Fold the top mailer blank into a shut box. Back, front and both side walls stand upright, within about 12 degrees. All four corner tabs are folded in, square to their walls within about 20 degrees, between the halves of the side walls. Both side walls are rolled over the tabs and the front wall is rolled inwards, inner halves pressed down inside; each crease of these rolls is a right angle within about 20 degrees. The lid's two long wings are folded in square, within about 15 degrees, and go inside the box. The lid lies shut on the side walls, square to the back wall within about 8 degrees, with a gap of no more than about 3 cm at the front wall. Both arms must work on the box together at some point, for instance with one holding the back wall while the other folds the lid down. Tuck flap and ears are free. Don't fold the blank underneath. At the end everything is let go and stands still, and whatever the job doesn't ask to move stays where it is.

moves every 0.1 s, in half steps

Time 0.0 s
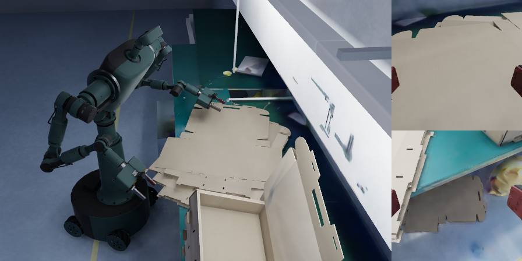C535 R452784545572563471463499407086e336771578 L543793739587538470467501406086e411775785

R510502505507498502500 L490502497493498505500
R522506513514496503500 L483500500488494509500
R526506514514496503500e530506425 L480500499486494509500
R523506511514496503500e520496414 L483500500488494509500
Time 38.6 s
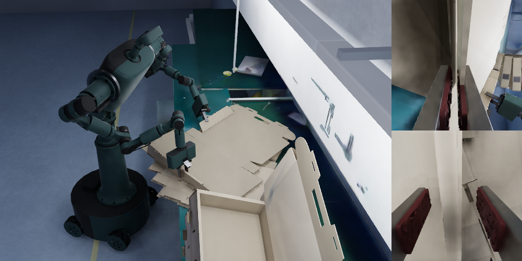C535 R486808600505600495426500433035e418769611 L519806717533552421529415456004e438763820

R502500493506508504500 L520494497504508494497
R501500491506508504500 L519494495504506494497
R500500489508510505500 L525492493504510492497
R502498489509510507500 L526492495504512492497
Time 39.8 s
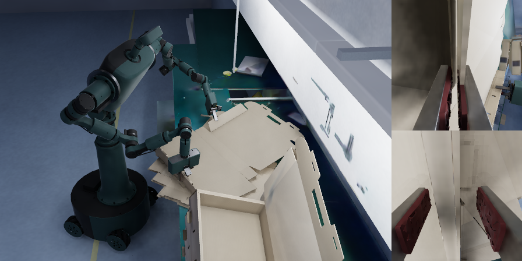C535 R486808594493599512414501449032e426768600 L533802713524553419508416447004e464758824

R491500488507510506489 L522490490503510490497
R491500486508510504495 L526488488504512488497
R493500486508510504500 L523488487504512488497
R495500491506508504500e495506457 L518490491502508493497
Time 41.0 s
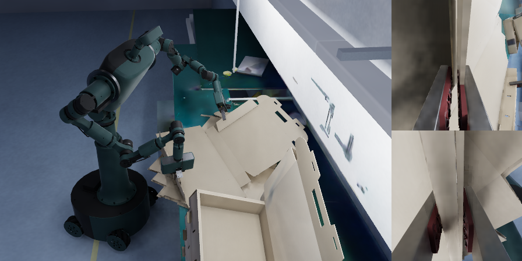C535 R478807594493597521405500469011e421773591 L544795705518554418473422443004e483754819

R483502511500510500490 L512486485502512482497
R481500513500514500490 L510484481501514478497
R480500514501514502490 L510484479501514480497
R480502514501514502490 L510484479503514480497
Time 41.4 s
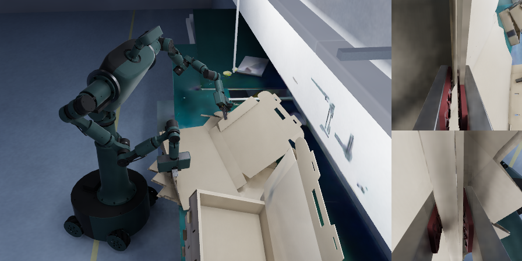C535 R474807597495597522402500478011e416775595 L547792701517553417455429446004e487754817

R480500514500516500490 L511482479503514478497
R480500514500514500490 L511482479501514478497
R480502516500514500490 L508486480499516479497
R479500518500516500490 L505486479499516479497
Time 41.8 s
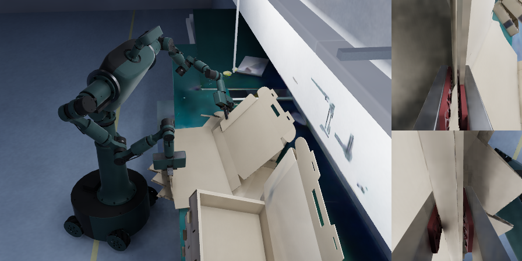C535 R469807600497597523401500488011e411776599 L548788696515550415437438452004e490754814

R480500516501514502490 L505488479499514481497
R482502515501514502490 L505488479499516481497
R481500518500516500490 L505486479499516481497
R481500518500514500490 L504486482499514481497
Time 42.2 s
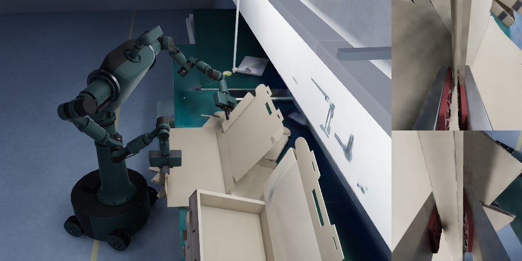C535 R465807604499597523400500498011e406777604 L549786692512548413424448461004e494754811

R483500517500514500490 L502490482498514482497
R483500519498516501490 L501492480498516482497
R483500519501516502490 L501492480498516482497
R484502521501516502490 L501490480496516482497
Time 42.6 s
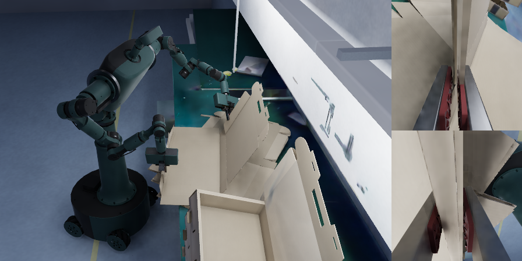C535 R461807608501597523400499508011e401777609 L549784688508545411413460472004e496755808

R484502521500516500490 L499492481496516482497
R483500519500514500490 L498494484496514484497
R491500510500508500490 L500496489499508492497
R493500511500510500490 L499496492497508492497
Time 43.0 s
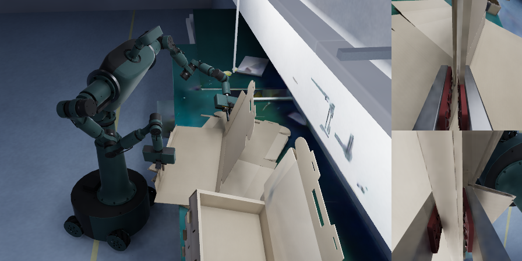C535 R459808611503597522401499516012e397776613 L549783685504542410407469481004e497756805

R490500514500512500490 L495498491495512487497
R490500514500510500490 L493500492495512487497
R492500514500510500490 L495498491496510489497
R496500508500508500490 L498498494498506494497
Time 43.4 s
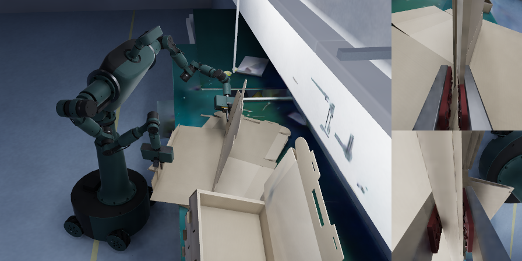C535 R457808614505597522402500522012e394775616 L548783683501540408403478489004e497758802

R496500506500506500490 L497500497498506494497
R495500508501508502490 L494500496498508490497
R495500508501508502490 L493500494498508490497
R496500508500508500490 L496500495497506492497
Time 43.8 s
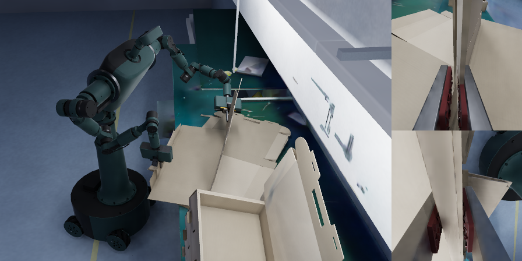C535 R455808615505597522403499526012e392775618 L547782682499538408401484495004e497759801

R496500508500508500490 L496500495498506494497
R496500508500508500490 L497500497498506494497
R498500505500506500490 L497500497498504494497
R498500505 L497502497499504496497
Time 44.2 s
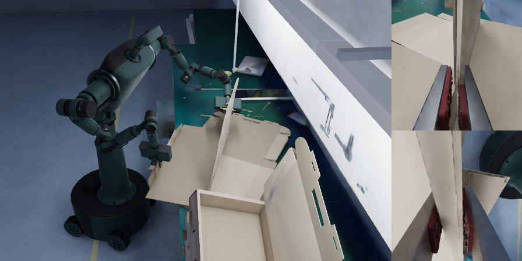C535 R454808617505597522404499529012e390774620 L547782681497537407401489499004e497759799

R498500505500506500490 L497502497499506496497
R498500505500508500490 L495500498498506494497
R498500505500506500490 L495500498498504494497
R498500505500506500490 L497500497499504496497
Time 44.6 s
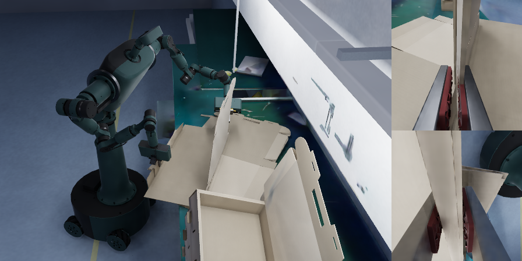C535 R454808618506597522405499531012e389774621 L546782680495536407400493503004e497760798

R498500505500506500490 L497500497498506494497
R498500505500506500490 L495502498498506494497
R498500507500508500490 L497502497499504496497
R498500507500508500490 L497500497498504494497
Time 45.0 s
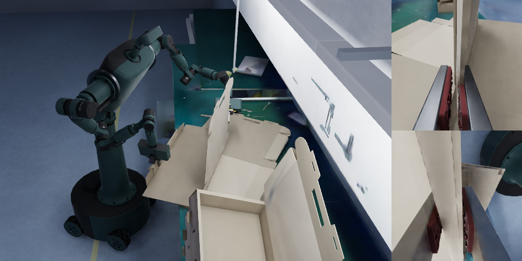C535 R453808619507597521406499534012e387773623 L545782680493534406400498507004e497761797

L497500497
hold
hold
hold
hold
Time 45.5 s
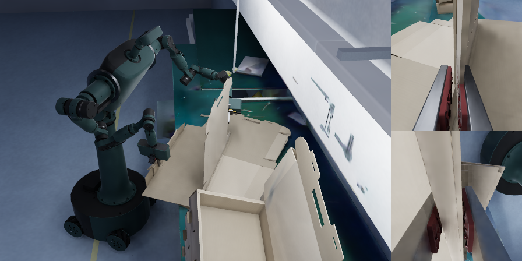C535 R453808620507597521406499535012e386773623 L545782680493534406400500508004e497761797

R500500500500502500514 L511502500500494500514
L523502498500486500513
R500500500500496500506 L526500497500482500515
L528500494502480499510
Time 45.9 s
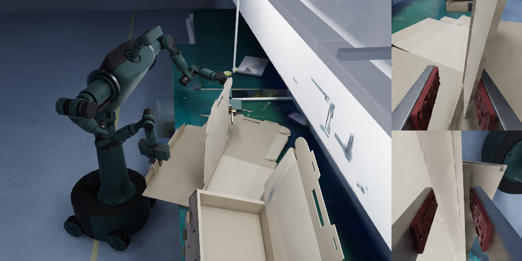C535 R453807620508597521407499537025e387773623 L549784679501535406400497497024e495762797

L521502494501486497500
R499490496504500499500 L512502510499492503500
R497478491509498497500 L510502522500494511500
R496476489511498496500 L511504524500494513500
